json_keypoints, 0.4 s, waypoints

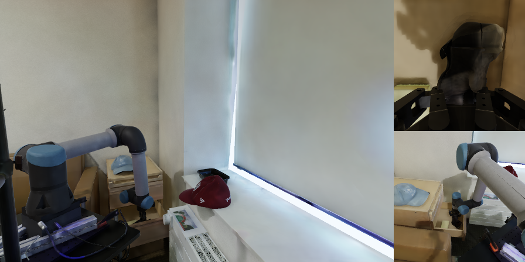R 571 66 -289, 0 0 -100, -60 -80 0, 32. Camera -388 -829 530, 88 45 -13, 45 -89 2
{"arm": {"points": [571.3, 65.6, -169.3, 586.2, 86.4, -289.4, 555.1, 45.0, -289.3]}}

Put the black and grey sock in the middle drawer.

{"arm": {"points": [572.8, 66.5, -189.3, 578.6, 74.7, -309.3, 566.3, 58.5, -309.3]}}
